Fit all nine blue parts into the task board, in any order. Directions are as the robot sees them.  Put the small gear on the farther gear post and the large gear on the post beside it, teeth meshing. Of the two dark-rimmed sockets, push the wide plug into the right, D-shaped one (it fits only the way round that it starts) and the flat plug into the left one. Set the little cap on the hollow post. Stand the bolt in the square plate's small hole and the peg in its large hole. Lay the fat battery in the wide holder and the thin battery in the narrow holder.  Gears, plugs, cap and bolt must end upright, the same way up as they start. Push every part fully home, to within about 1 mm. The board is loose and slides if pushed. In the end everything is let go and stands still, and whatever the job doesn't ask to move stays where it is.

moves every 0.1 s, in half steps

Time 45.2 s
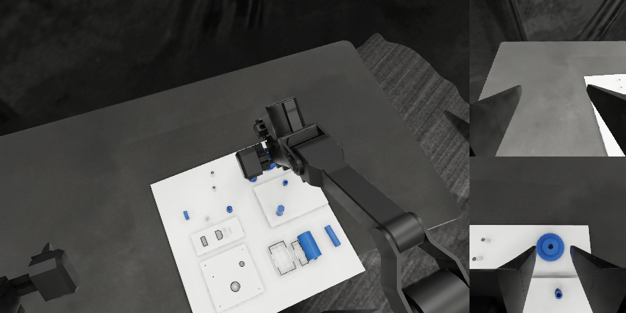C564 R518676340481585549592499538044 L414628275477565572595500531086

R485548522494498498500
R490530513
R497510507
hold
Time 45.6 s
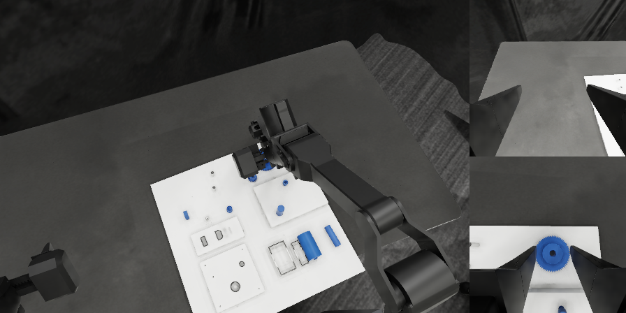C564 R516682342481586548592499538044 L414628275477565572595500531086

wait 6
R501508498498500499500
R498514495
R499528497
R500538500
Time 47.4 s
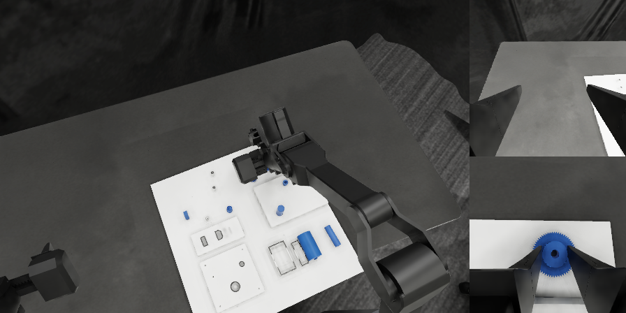C564 R516690342481586547592499539029 L414628275477566572595500531086

R500502500500500500471
R503502499498500499471
hold
hold
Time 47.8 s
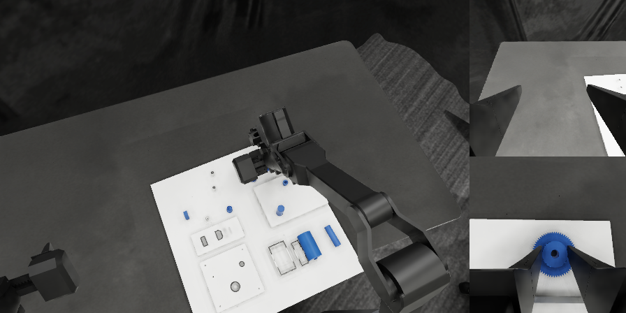C564 R516690342481586547592499539029 L414628275477566572595500531086

hold
hold
R498488499500498500490
R496474499
R476460484504490501490
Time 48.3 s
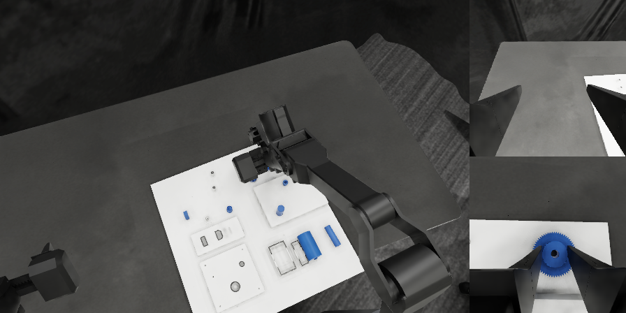C564 R516687342480586546591499540029 L414628275477566572595500531086

R456454469505484504490
R425466450507478505490
R406480438507476505490
R400494434507476505490
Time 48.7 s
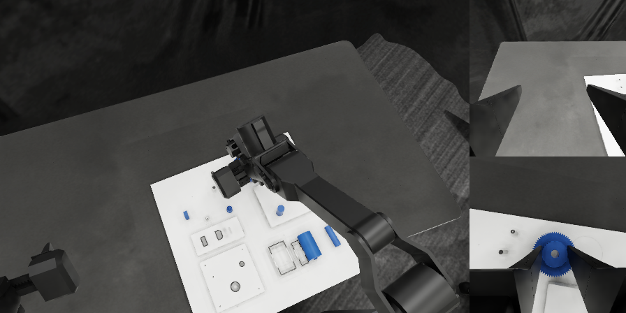C564 R500681332470584546584500554029 L414628275477566572595500531086

R402496437507476505490
R421502449506480502490
R435504457506484502490
R463508474504490501490
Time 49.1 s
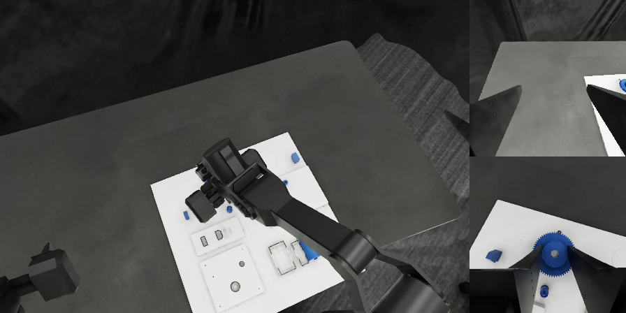C564 R486681322462581545576499565029 L414628275477566572595500531086

R481516488
R494510498
hold
hold
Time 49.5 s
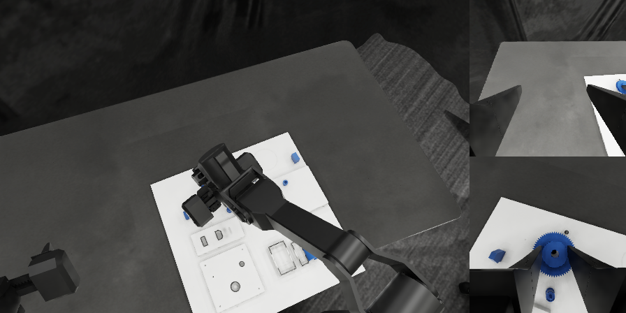C564 R484683321462581545575499566029 L414628275477566572595500531086

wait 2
R500502500
R502506501
R501508498
R500506500
R500506500
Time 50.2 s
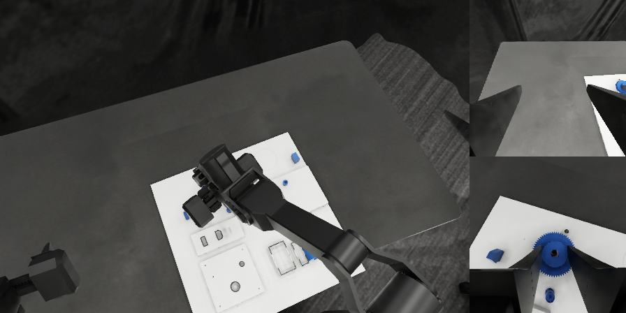C564 R484684321462581545575499566029 L414628275477566572595500531086

R499506502
hold
hold
R497502501
R497504501498500499490
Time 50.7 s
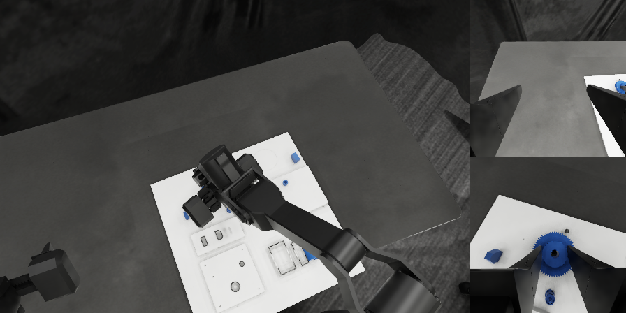C564 R484685321462581545575499566029 L414628275477566572595500531086

R499504504495500496490
R497506501492500493490
R497506501490500492490
R499508502492500493490
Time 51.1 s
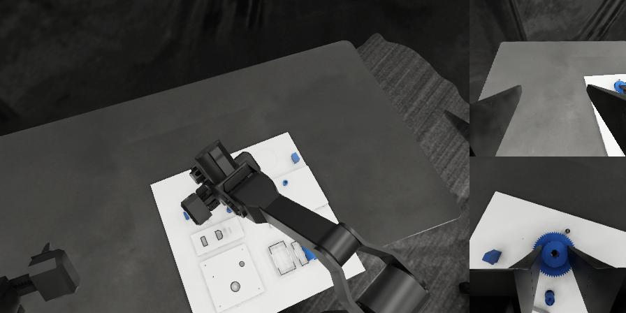C564 R484686322466585541576499566029 L414628275477566572595500531086

R499508502495500496490
R499508502
R497508501
R497508501
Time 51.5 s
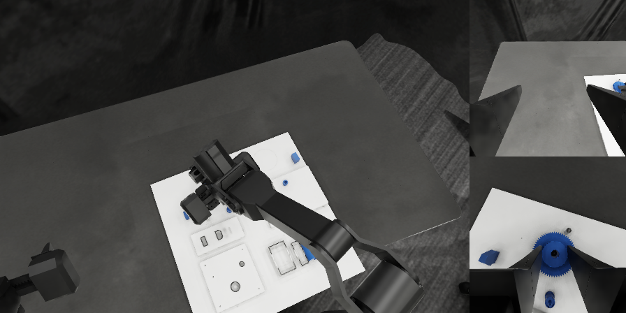C564 R484688322467586539575499566029 L414628275477566572595500531086

R500510500
R500510500
R500510500
R500508500
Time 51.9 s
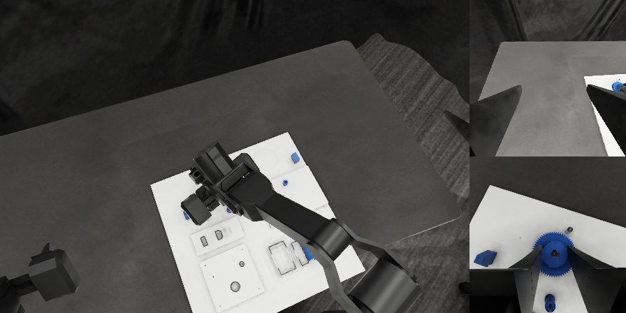C564 R484689322467586539575499566029 L414628275477566572595500531086

R501508498
R501510498
R501510496498500499490
R501512496
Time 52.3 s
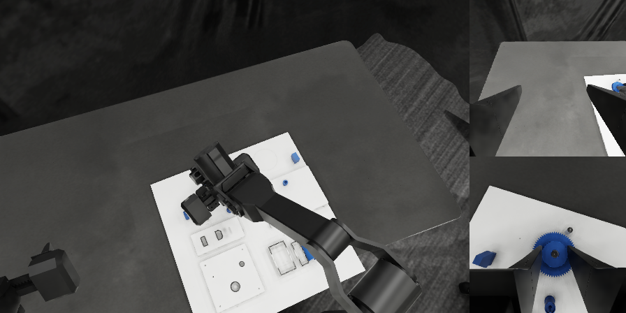C564 R484689322467585540576499566029 L414628275477566572595500531086

R504514495
R504514495
R500500500500500500490
R500500500
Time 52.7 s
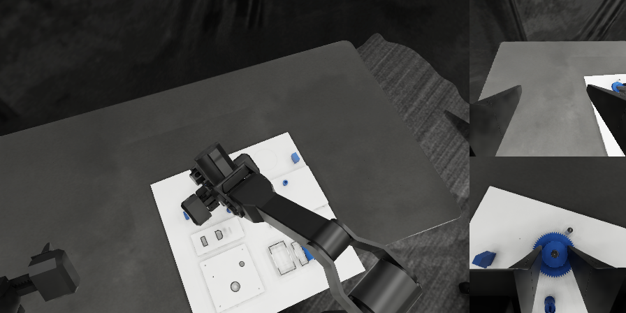C564 R484689322466585541576499566029 L414628275477566572595500531086

R503504499
R503506499
R501506498
R502502501500500500517
R504502501500500500517
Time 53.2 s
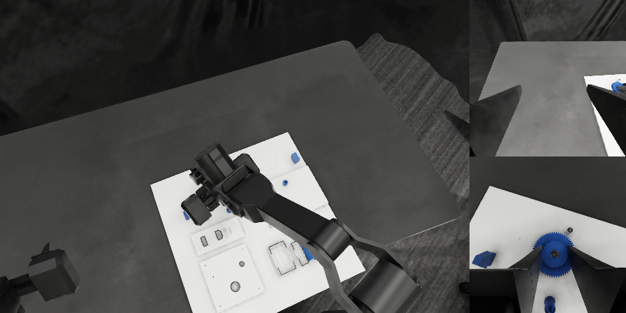C564 R484690322466585540576499565038 L414628275477566572595500531086

R504500500500500500516
R500496500
R503488499
R506478502500502500500
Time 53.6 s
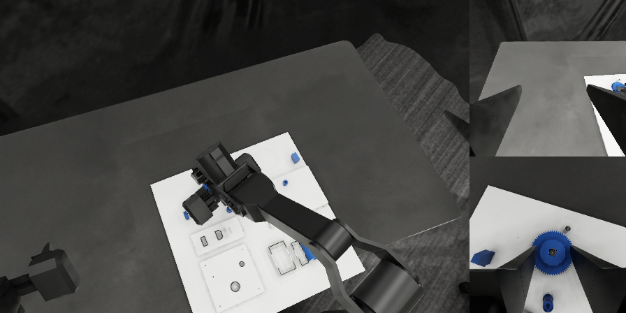C564 R485689322467585540576499565044 L414628275477566572595500531086

R532478511498508499483
R556484516498514499483
R581490524498518499492
R591494526498520499509
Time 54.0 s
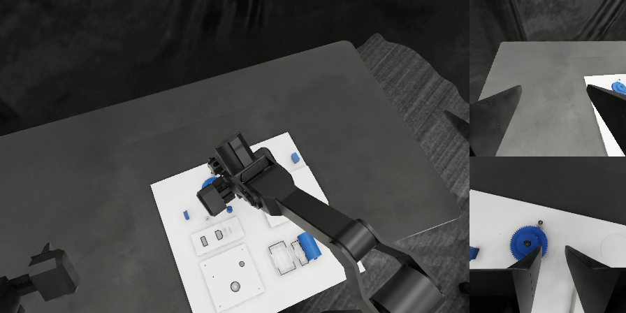C564 R496685326471586543582499557028 L414628275477566572595500531086

R581498524498518499500
R568502519498516499500
R539510511498510499500
R517514505
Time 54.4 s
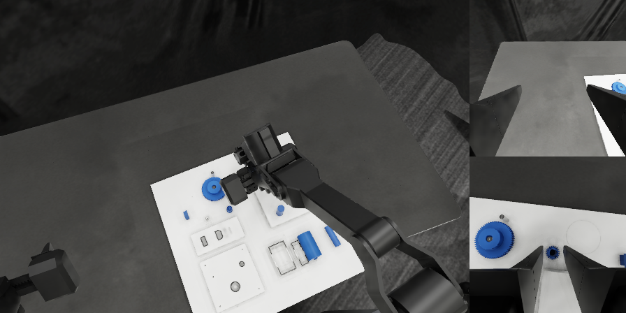C564 R508686330476586545587499549026 L414628275477566572595500531086

R504510501
R500506500
hold
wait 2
R498512499
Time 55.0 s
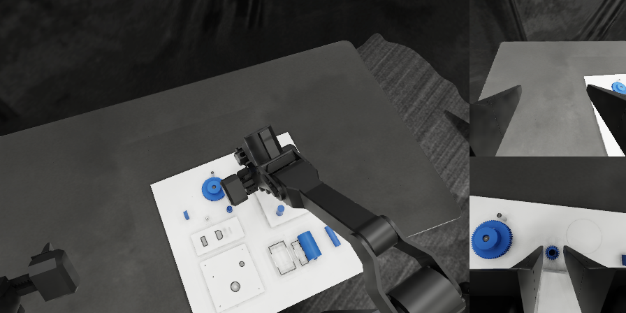C564 R508687330476586544587499549026 L414628275477566572595500531086

R496524499
R498520499
R501510498
R500500500500500500473
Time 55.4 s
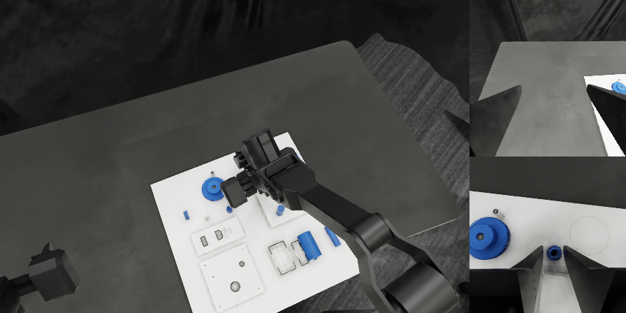C564 R508690329476586544587499549020 L414628275477566572595500531086

R500500500500500500473
R500498500502500501486
R500500500500500500488
R500500500500500500488
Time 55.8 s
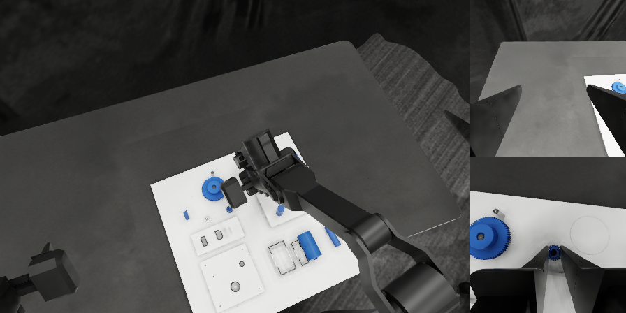C564 R508690329475586544587500549012 L414628275477566572595500531086

R499498502500500500488
hold
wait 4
R492488499
R483476500504498501490
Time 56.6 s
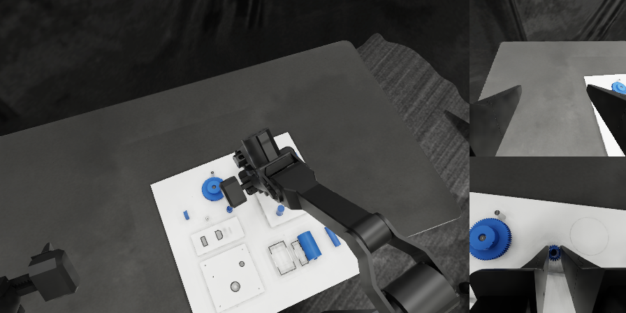C564 R507689329475586544587499550012 L414628275477566572595500531086

R441468502507496505490
R407464506510496508490
R396470506510496508490
R408480504508498507490
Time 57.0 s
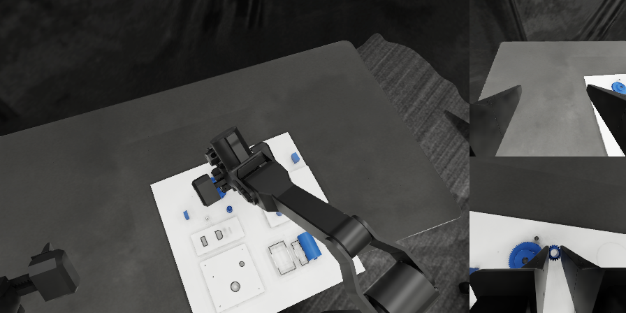C564 R490683331470582549585500552012 L414628275477566572595500531086

R440496504505498504490
R469508503
R488510502
R496504500
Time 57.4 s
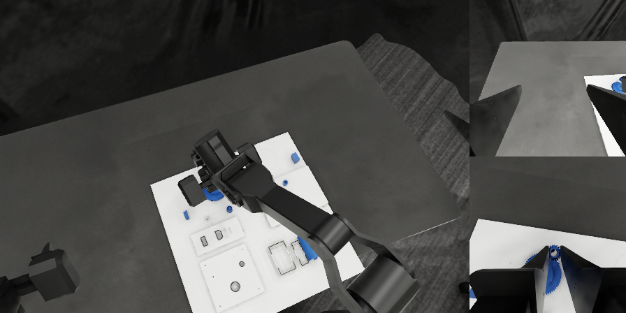C564 R484684331469581550585500553012 L414628275477566572595500531086

hold
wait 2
R500502500502502501490
R499504502
R501508503
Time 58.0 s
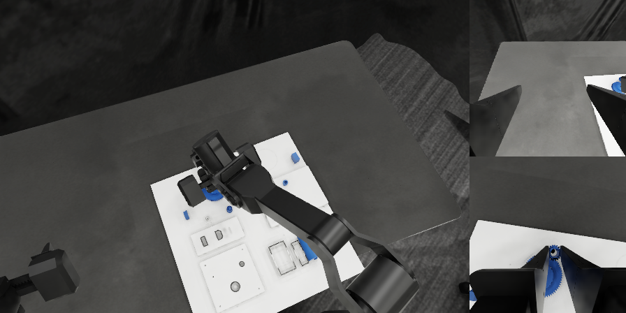C564 R484684331469580551585500552012 L414628275477566572595500531086

R500508500
R498506499
R498504499
R500504500
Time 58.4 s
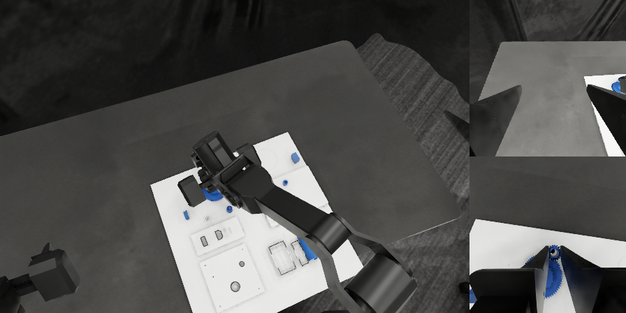C564 R484685331469581551585500552012 L414628275477566572595500531086

R499504502
R497504501
R497504503495500496490
R497504501491500494490
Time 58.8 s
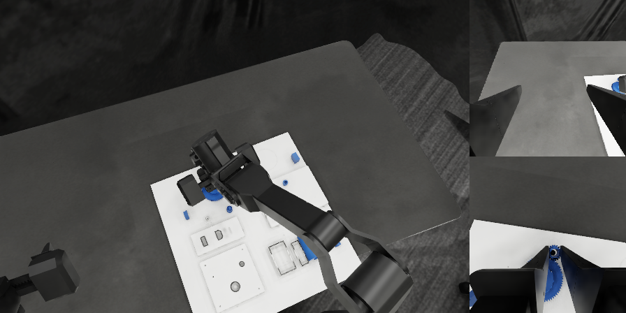C564 R483686332470582549585500552012 L414628275477566572595500531086

R497506501490500492490
R500510500492500493490
R499508502493500495490
R497508501
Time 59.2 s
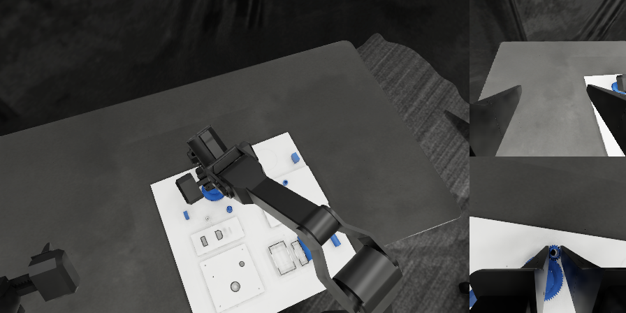C564 R483687332474586545585499552012 L414628275477566572595500531086

R498508499
R500510500
R498510499
R500510500
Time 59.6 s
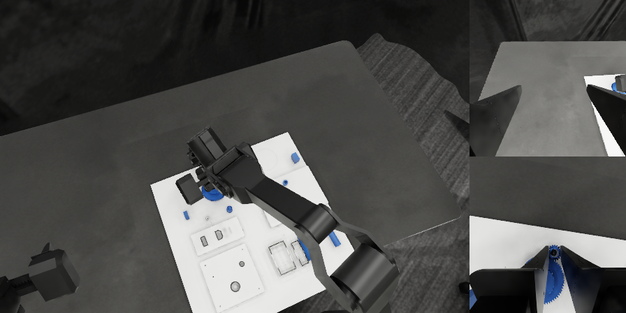C564 R483689332474586544585499552012 L414628275477566572595500531086

R499508497
R500508500
R499508497
R501510496
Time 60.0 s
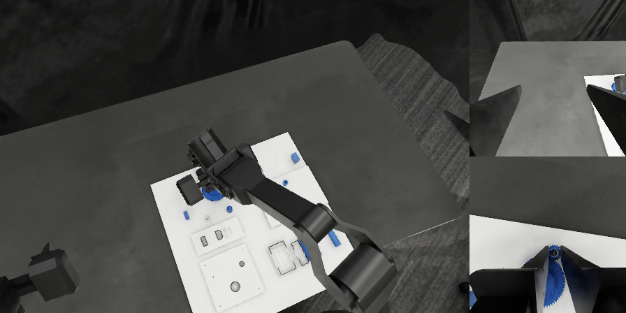C564 R483690332474586545585499552012 L414628275477566572595500531086

R501510496
R503512497
R502512494
R502516494
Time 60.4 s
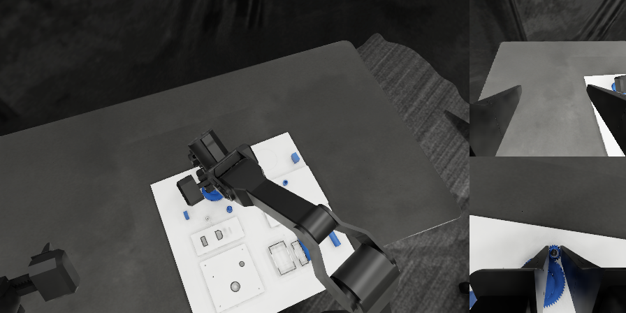C564 R483690332473585546585499552012 L414628275477566572595500531086

R502512494
R500500500500500500490
hold
R499504497
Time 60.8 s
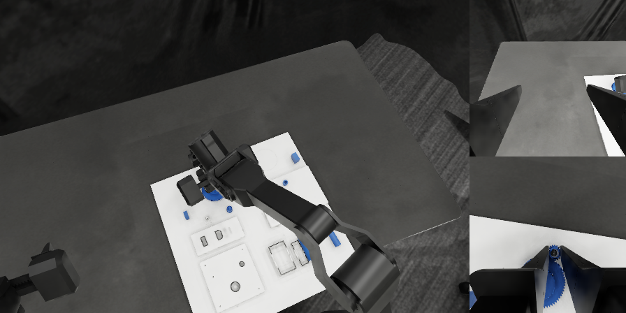C564 R483690332473585546585499552012 L414628275477566572595500531086

R501504498
R501506498
R501504498500500500515
R503500499500500500515
R504498501500500500514
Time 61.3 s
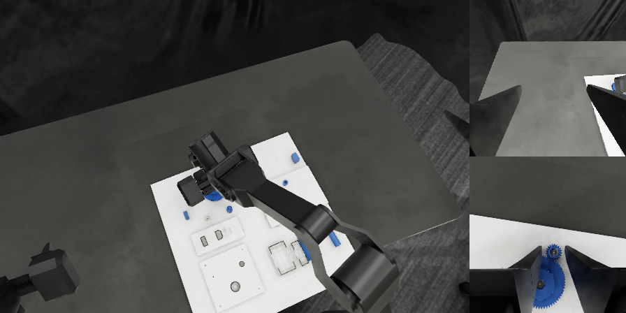C564 R483691332473585546585499552028 L414628275477566572595500531086

R502494501
R504484501
R504474501
R534476507498502499500
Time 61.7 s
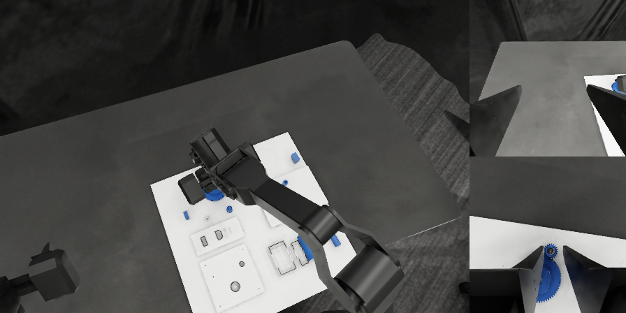C564 R485688332474585546586499552025 L414628275477566572595500531086

R561482509
R597490515495504496500
R615492519493506495500
R623490521493506495500
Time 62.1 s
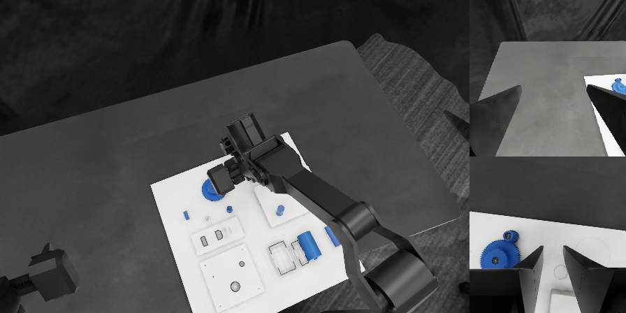C564 R504685336477587543587499549025 L414628275477566572595500531086

R624490520493506495500
R618492517495504496500
R614494518494504498500
R595498515494504498500
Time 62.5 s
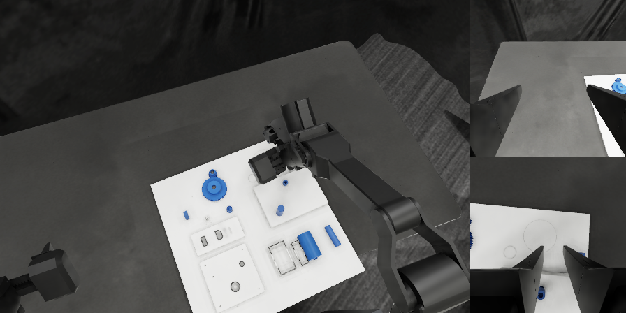C564 R527684339480590540589499546025 L414628275477566572595500531086

R577500512495504496500
R544506509
R524512505
R506510500
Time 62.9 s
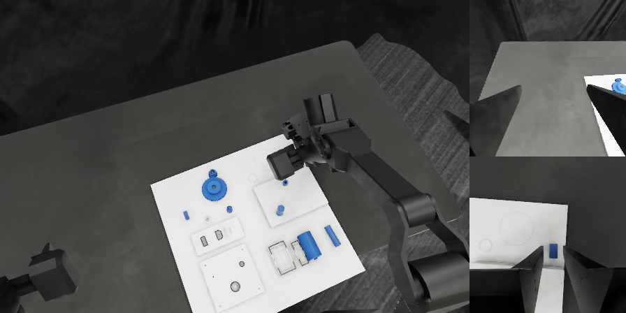C564 R535685341482590539589499545025 L414628275477566572595500531086

R502502501
hold
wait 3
R499510502501504503500
R499522504501508503500
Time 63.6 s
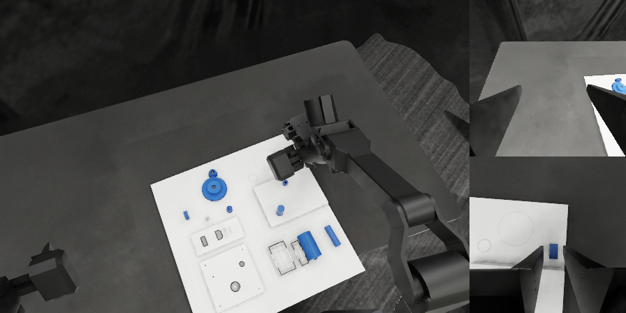C564 R535686341481590539590499544025 L414628275477566572595500531086

R499524502500506500500
R500520500
R500512500
R500508500
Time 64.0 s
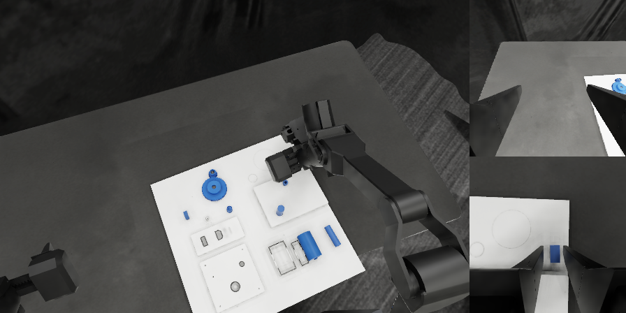C564 R535690341482590539591500542025 L414628275477566572595500531086

R500504500500500500474
R500502500500500500474
R500500500500500500487
R503502499500500500491
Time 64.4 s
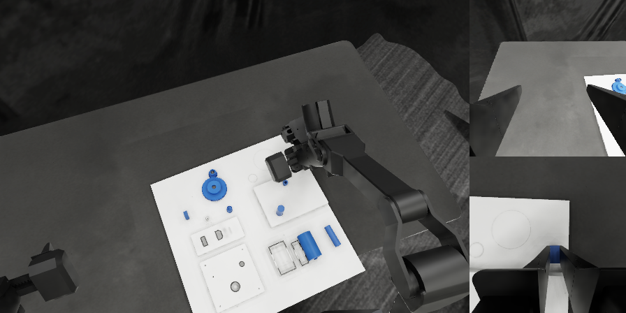C564 R535690341482590540591500542009 L414628275477566572595500531086

R503502499500500500491
R500500500500500500491
hold
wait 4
R499486497
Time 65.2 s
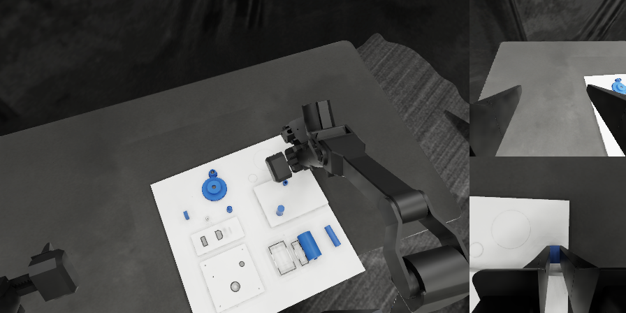C564 R535690341482590540591500542009 L414628275477566572595500531086

R496474494
R472468474499502497491
R450470454
R427484430498504495491
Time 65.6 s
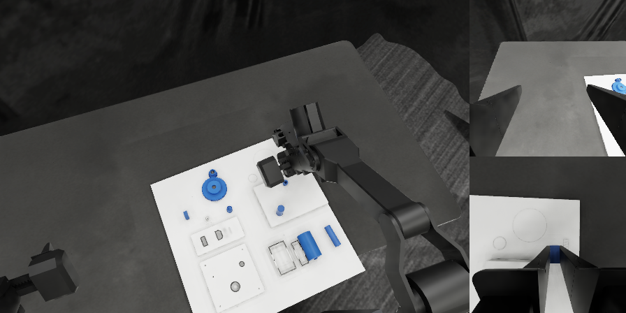C564 R528684335484591539591498541009 L414628275477566572595500531086

R413494415497504492491
R407500409497502492491
R407500409496502494491
R409500410496504494491
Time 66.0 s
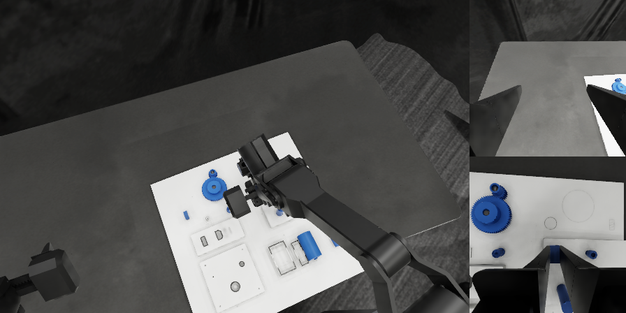C564 R510684317490592537591494540009 L414628275477566572595500531086

R410498412499504493491
R411496415498504495491
R414498418498502495491
R428502432498502495491
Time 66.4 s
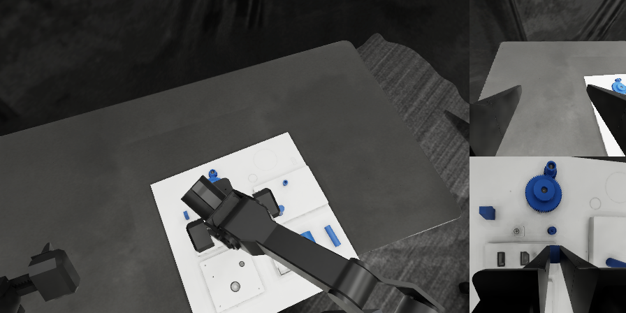C564 R493684300496593536592489539009 L414628275477566572595500531086

R441506444498502495491
R466512467
R481514484
R495510496
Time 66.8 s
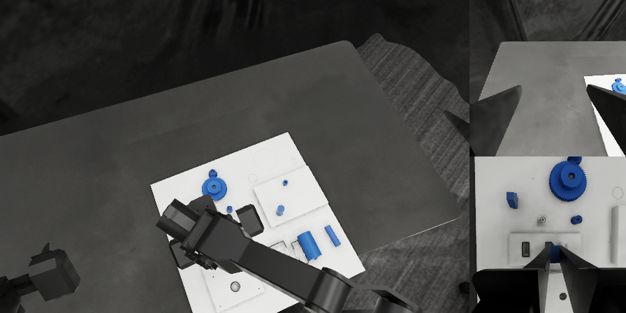C564 R487686294498593535592487538009 L414628275477566572595500531086

R496502499
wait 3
R497502501
R497504501502502501491
R497506501
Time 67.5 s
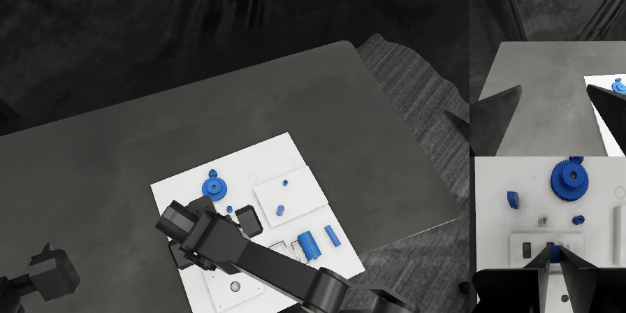C564 R487687294498593536592487537009 L414628275477566572595500531086

R500506500
R501506498
R499506497
R498504499
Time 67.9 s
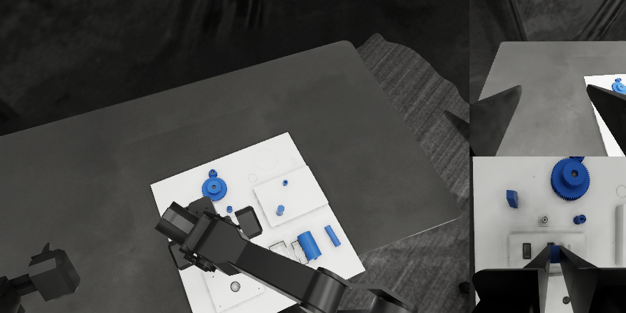C564 R487688294498593536592487537009 L414628275477566572595500531086

R494502498
R496502500498500506491
R499502504496500511491
R502502505497500514491
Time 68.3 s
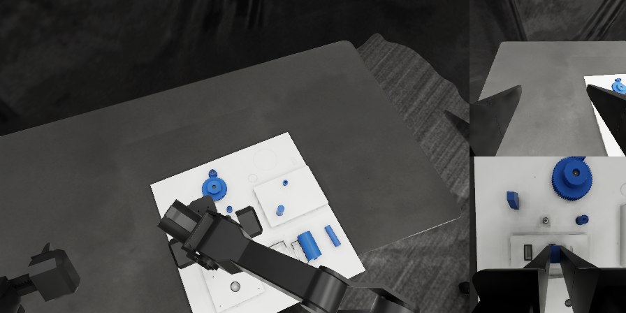C564 R486688295495594535593492536009 L414628275477566572595500531086

R502502505500500515491
R502504501506500513491
R501504498510500513491
R501506498508500507491
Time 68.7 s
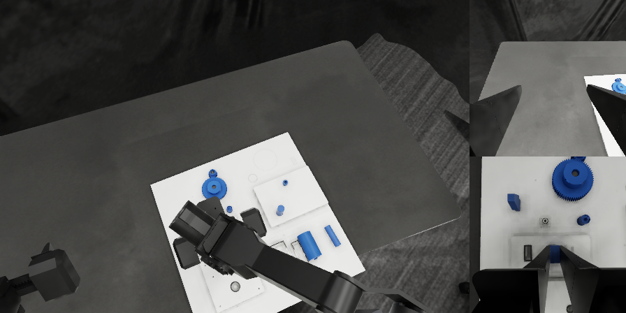C564 R487689295486591538593499537009 L414628275477566572595500531086

R501508498506500502491
R501508498504500501491
R501506498
R501506498
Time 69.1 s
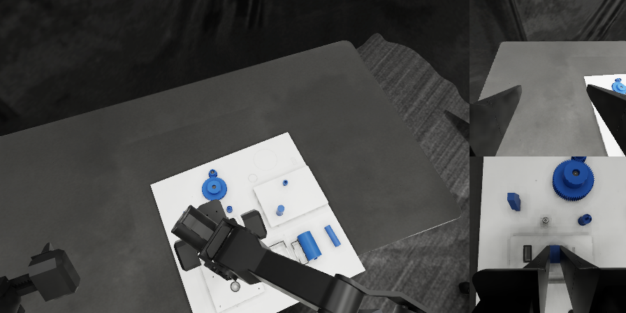C564 R487690295485590540593499537009 L414628275477566572595500531086

R503508497
R505510498
R504512495
R504514495
